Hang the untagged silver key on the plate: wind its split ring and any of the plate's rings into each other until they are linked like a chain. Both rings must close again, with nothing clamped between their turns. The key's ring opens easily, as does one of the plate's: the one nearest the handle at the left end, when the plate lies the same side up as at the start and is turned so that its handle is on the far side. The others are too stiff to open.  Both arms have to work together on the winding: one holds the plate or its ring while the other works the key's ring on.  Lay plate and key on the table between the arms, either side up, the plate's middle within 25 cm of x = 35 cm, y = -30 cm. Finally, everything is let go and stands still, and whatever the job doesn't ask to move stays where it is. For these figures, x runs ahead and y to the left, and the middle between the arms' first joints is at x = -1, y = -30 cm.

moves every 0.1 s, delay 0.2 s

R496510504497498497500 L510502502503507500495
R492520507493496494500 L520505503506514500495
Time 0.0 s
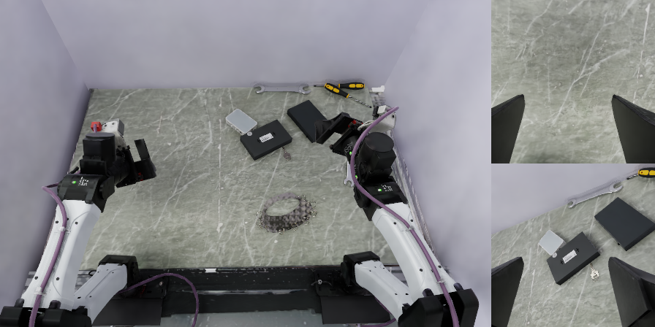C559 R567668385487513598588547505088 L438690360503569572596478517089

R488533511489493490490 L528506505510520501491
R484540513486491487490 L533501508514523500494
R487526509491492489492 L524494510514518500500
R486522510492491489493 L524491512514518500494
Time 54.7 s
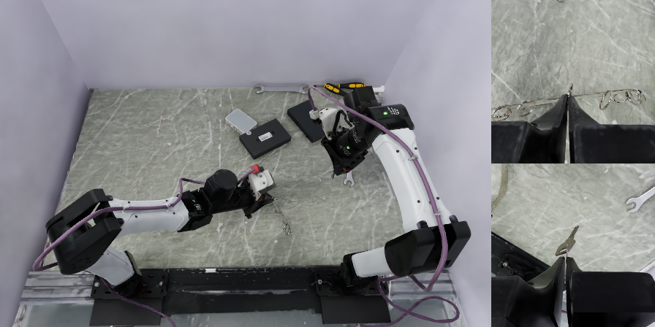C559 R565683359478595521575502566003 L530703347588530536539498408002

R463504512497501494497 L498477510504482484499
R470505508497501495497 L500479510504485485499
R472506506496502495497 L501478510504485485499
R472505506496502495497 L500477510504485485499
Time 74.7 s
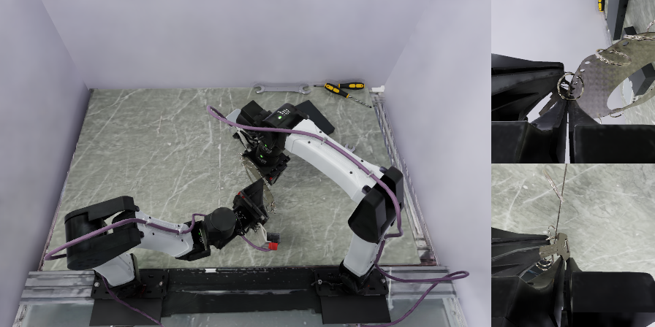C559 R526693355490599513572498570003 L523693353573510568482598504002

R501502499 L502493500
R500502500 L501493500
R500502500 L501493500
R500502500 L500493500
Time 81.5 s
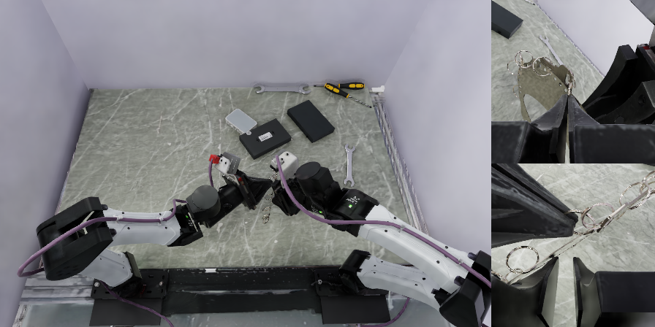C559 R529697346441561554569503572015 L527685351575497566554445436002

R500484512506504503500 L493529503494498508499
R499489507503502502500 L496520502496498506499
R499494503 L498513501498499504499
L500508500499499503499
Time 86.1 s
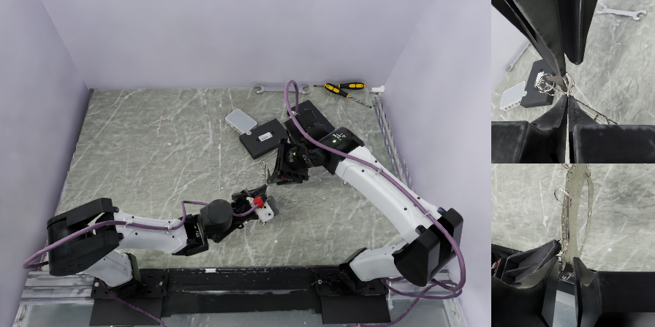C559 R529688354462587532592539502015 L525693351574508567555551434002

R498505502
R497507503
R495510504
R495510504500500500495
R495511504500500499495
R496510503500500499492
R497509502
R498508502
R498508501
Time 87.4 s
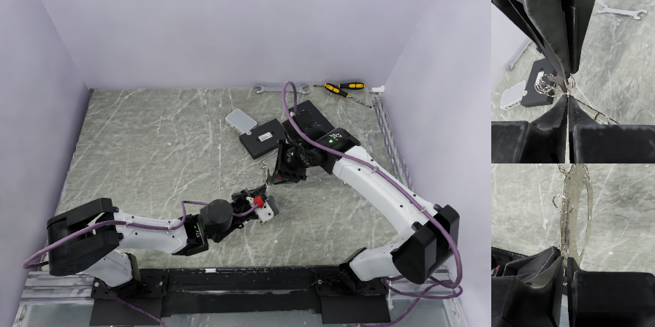C559 R529691355463587532592539501004 L525694351573508568555551434002

hold
hold
hold
hold
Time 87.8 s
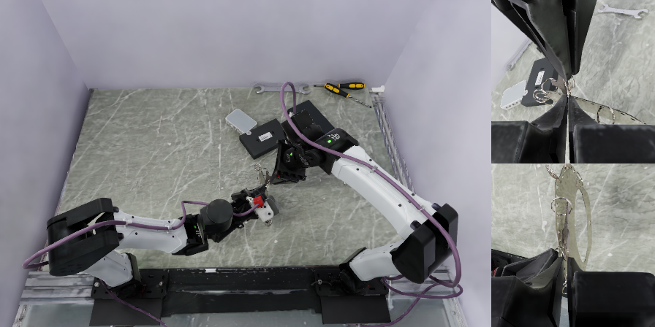C559 R528691355463587533592538501004 L525694351573508568555551434002

hold
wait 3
R501500500500498508505
R502500501501497516505
R502499502502496522509
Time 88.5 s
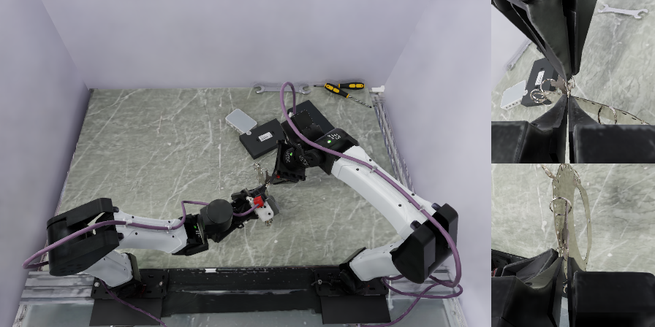C559 R528692355463587533592538501005 L525694351573508568555551434002

R502493503503495526505 L502496500
R496489505505494521500 L502495500
R492489506506494516500 L501495500
R491490505506495510500 L501496500
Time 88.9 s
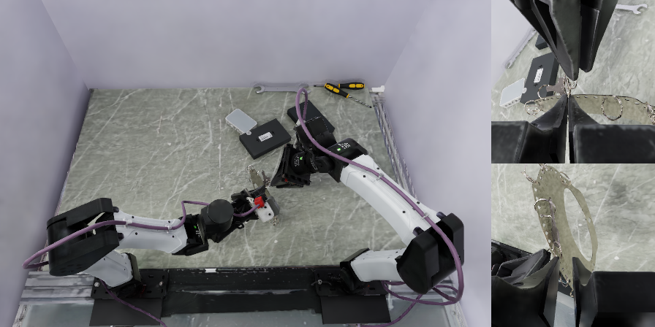C559 R530695355447579530583555499014 L524695351573509568555551434002

R494492505505496506500 L501497500
R496491504504497505494 L501498500
R497491503504497504494 L502497499
R498491503503498504500 L502498499
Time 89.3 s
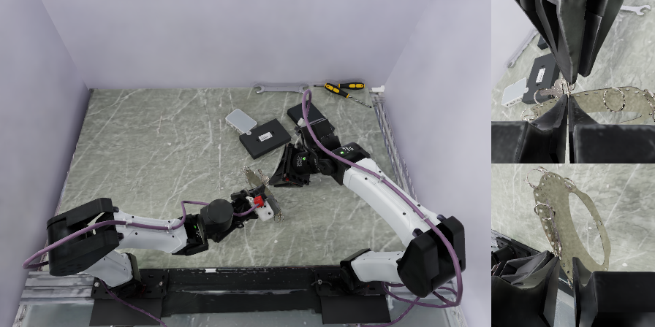C559 R529695356443576531580559503012 L524694351572509569556551435002

R500493503503498503500 L502498499
R500493503503498502500 L502498499
R500494503503499502500 L502499499
R500494503503499502500 L502500499
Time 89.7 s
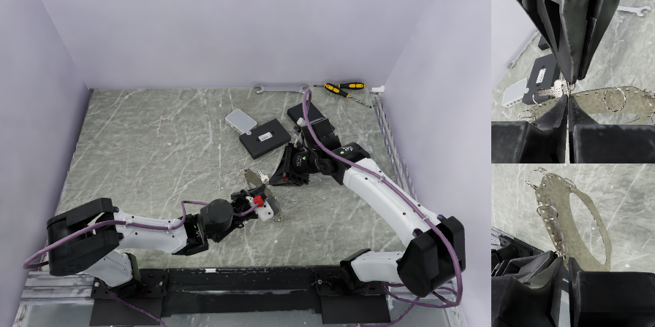C559 R528694356441575530579561504006 L524694351572508569556551435002

R500495502 L502500499
R500496502 L502501499
R500497502 L501502499
R499499502 L501503499
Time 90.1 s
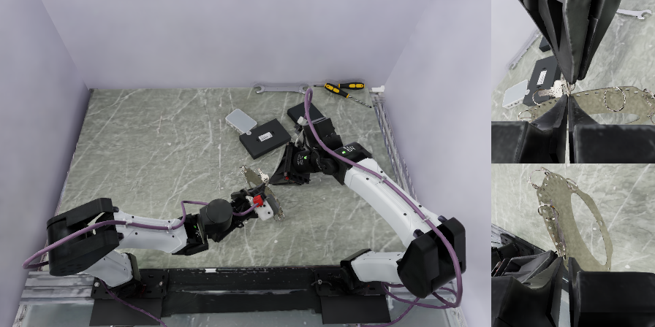C559 R528693356440573531578562506006 L524693351572507569557550435002

L501504498
L501504498
L501504498
L501504498
L501504498
L501503498
L501503499
L501504499
L500503499
L501503499
L500503499
L501502499
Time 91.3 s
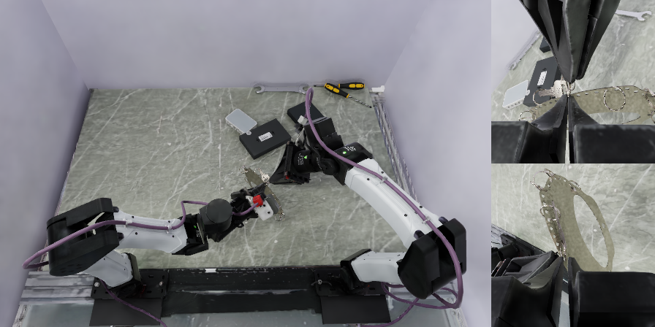C559 R528693357439573532578562506006 L524693352572507569557551435002

hold
R501501497 L498501502
R501502496 L497501503
R501502496 L497501503
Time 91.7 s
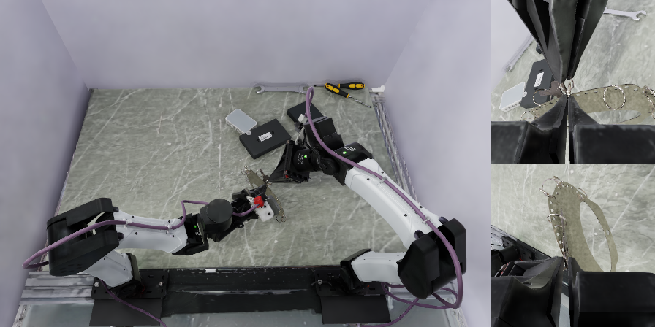C559 R528692358439572533578562507006 L525693351574508567555551433002

R501502496 L497501502
R501502496 L498501502
R501501496502495500500 L497501502
R500501496506490501500 L497501502
R500501496509485502500 L497501502
R500500497513483502500 L498500501
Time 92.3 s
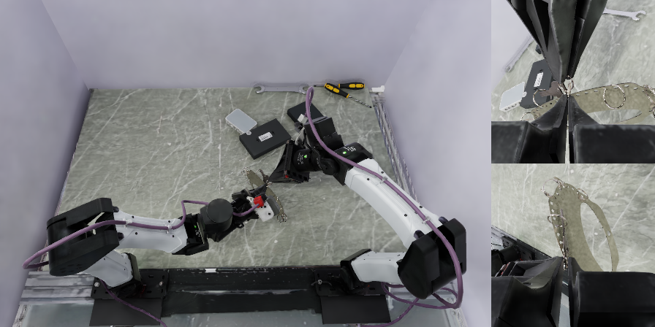C559 R528692357438572532577563509006 L525693351574508567555551433002

R500498499516481503494 L498500501
R500497499517480503494 L498500501
R501497499513485502500 L498499502
R501498499509490501500 L498500502
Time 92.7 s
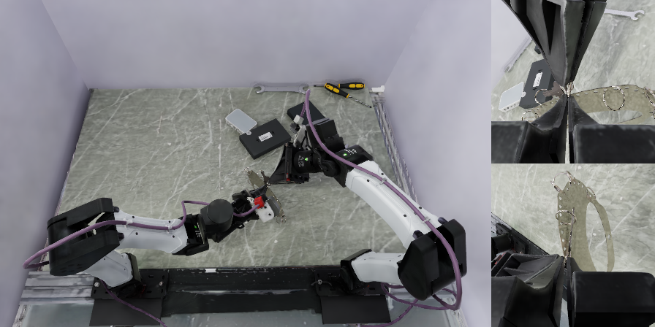C559 R527693356431566529573563526003 L525694350574508566554551433002

R502498500507494500500 L498499502
R502498500505496500497 L498500502
R502499499504497500497 L498500502
R503499499503497500497 L498500502
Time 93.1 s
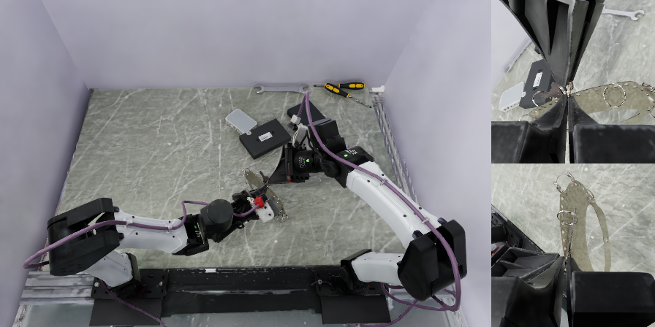C559 R527693356429564528570563535003 L525694350574508567554551433002

R503499499 L498500502
R502499499 L498500501
R502501499 L498501501
R502502499 L498502501
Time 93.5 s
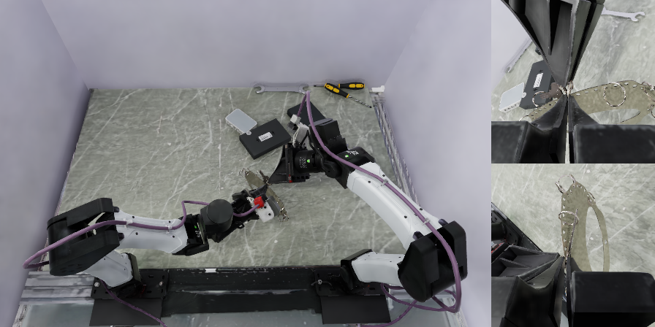C559 R527692356427563528568562539003 L525693350574507567555550433002

R502501499 L498502502
R502501499 L498502501
R502502499 L498502501
R502502499 L498502501
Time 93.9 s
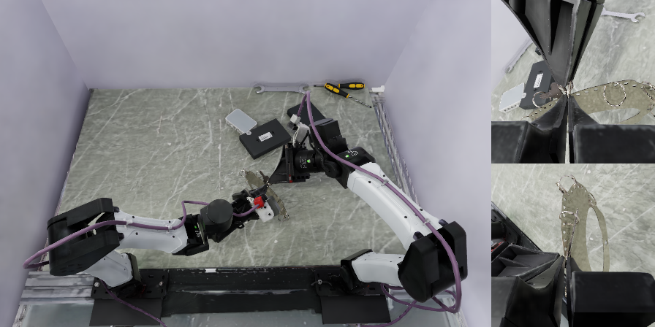C559 R527692356427562528568562540003 L525693350574507567555550433002

R502501499 L498502501
R502501499499501499514 L498502501
R502502499499501499510 L498502501
R502501500499501499508 L498502501
R499502499
R497501501 L503500498
R496500502 L504500497500504501500
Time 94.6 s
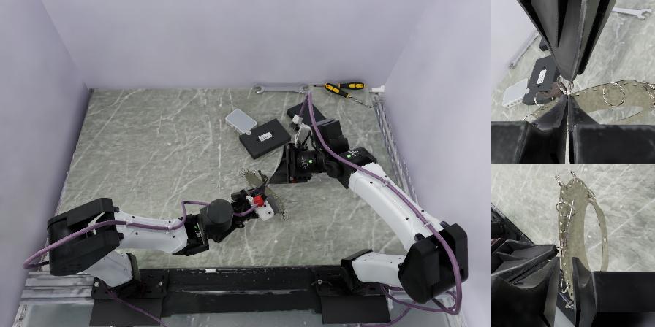C559 R528692356428564528569562537013 L524693352571507570557551436002

R496499502 L504500497500504501500
R496499503 L504500496500504500500
R497499503 L503499496500503500500
R497498505502500501500 L503498497
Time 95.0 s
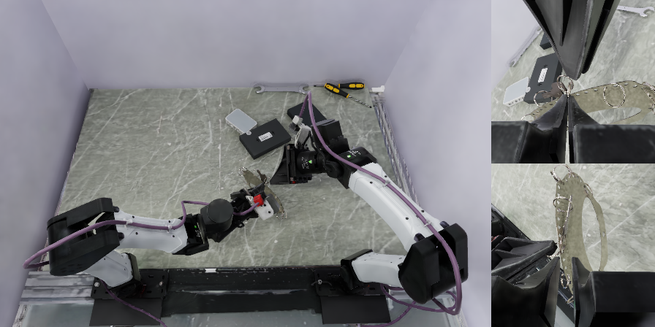C559 R529692356429564528570561537013 L524694352572508569557551435002

R496498506503500501500 L502498498
R497498505 L501498499
R497499504 L500498499
R498500502
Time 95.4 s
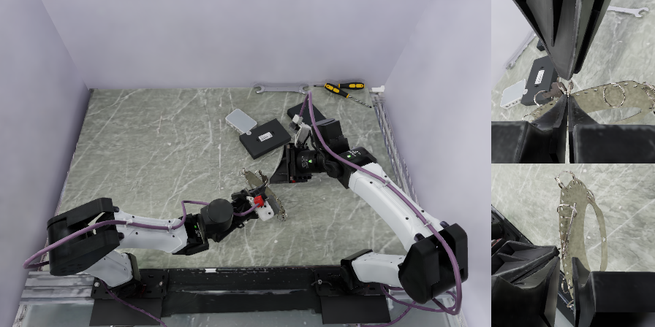C559 R528692357428563529569561538013 L525694351573509568555551434002

R498500501
R498501501
R498501501500500501487
R498501501500500501487
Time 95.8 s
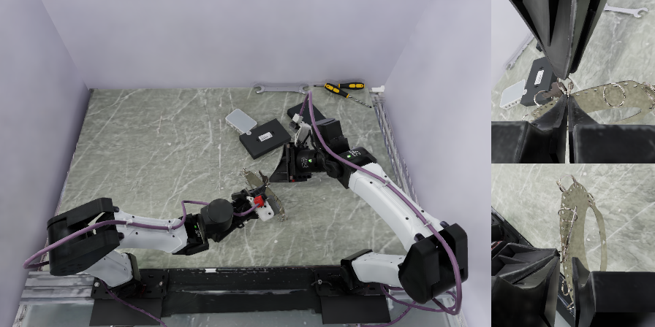C559 R528692357428563530569561539013 L525694351573509568555551434002

R499501500499500500493
hold
hold
hold
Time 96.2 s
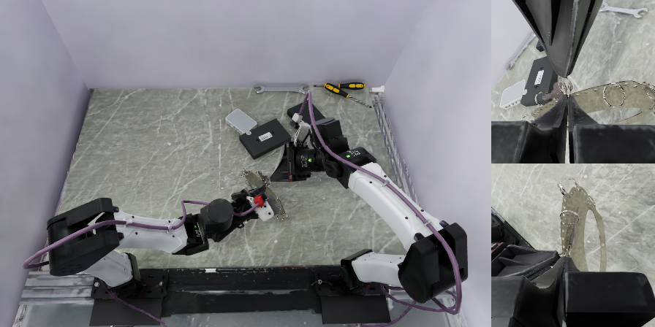C559 R528692358428562530569561539000 L525694351573508568555551434002

hold
hold
hold
hold
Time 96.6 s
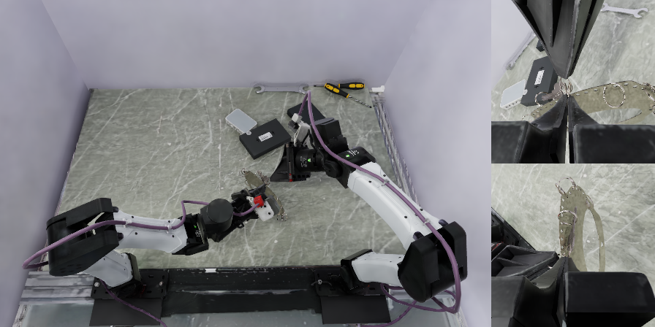C559 R528692358428563530569561539000 L524694351573508568555551434002

hold
hold
hold
hold
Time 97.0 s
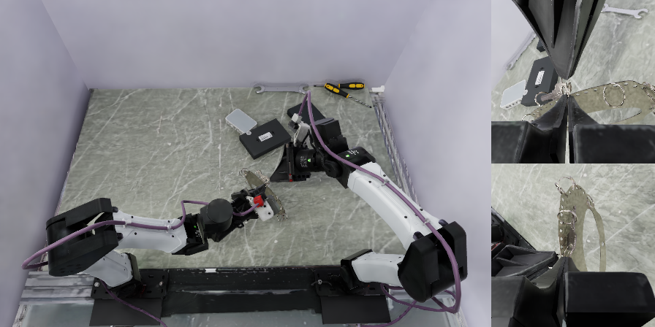C559 R528692358428563530569561539000 L524693351573508568555551434002

hold
hold
hold
R501498501495503499514
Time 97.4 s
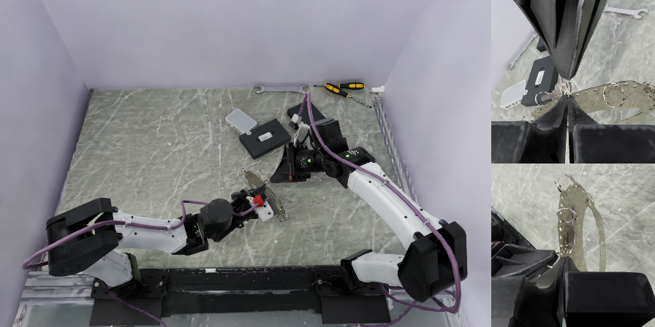C559 R528692357428563529569561538000 L524693351573508568555551434002

R501499501488506497509
R502498502482508496514
R503497503480510495500
R505499501478511494511
R506500500478512493507
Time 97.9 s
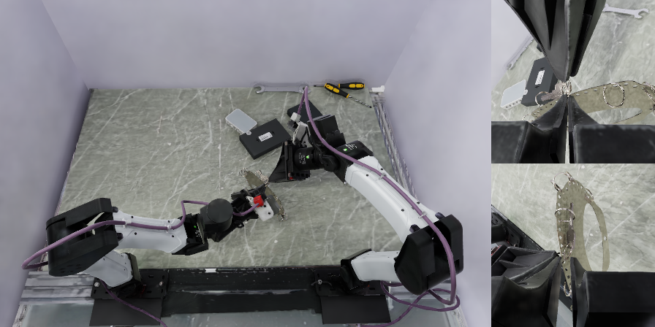C559 R527692358431569524573563527014 L524693351573508568556551434002

R506502500477512493507
R505503501477512492500
R505504501480510493500
R505503501483509494500
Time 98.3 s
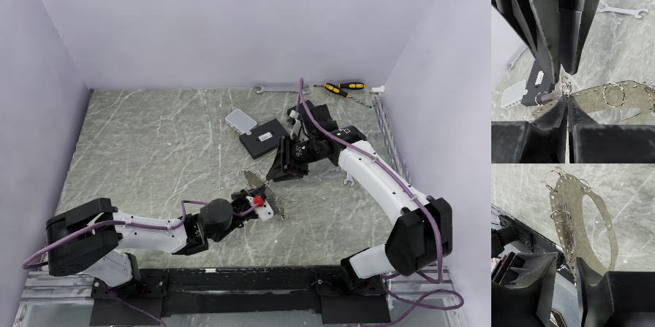C559 R527693358437577514578562507022 L524693351573508568556551434002

R506502499489507496500
R506500500493505497500
R505498501497504498500
R505498503499503499500
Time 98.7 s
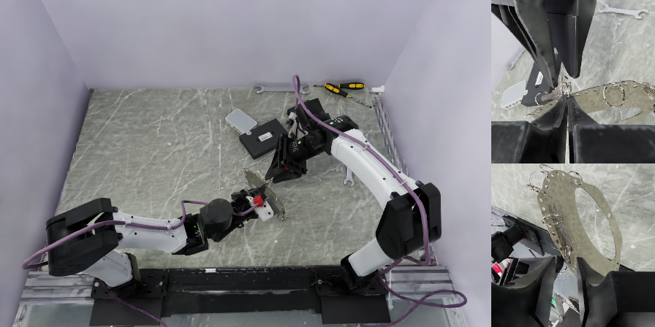C559 R527694358441581507580559494022 L524693351573508568556550434002

R505498504
R504498504
R504498503
R503498503
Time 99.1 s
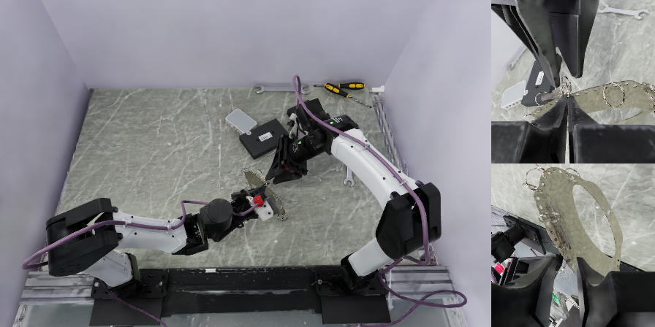C559 R528694358442581507581559492022 L524693351573508568556550434002

R501499501
hold
hold
hold
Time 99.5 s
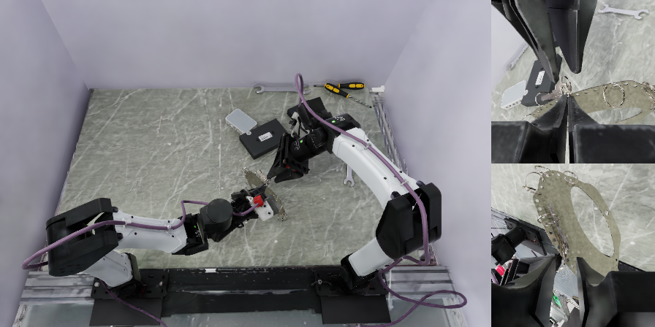C559 R528694359442581508581558491022 L524693351573508568556550434002

R499501500500500500496
R498502501
R497504501500500500492
R496505501500499500495
R496505501500499500495
R496505502
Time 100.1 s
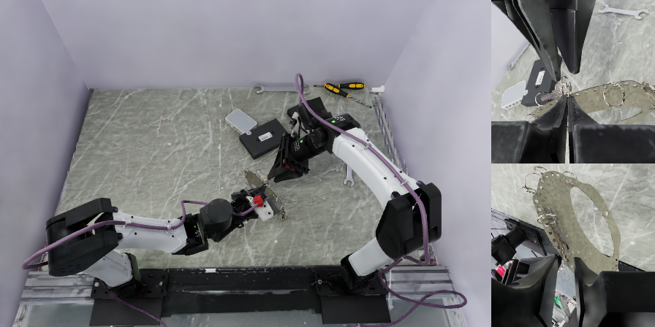C559 R528694359443581508581558491014 L524693351573508568556550434002

R496505502
R496504502
R497503502
R496503502
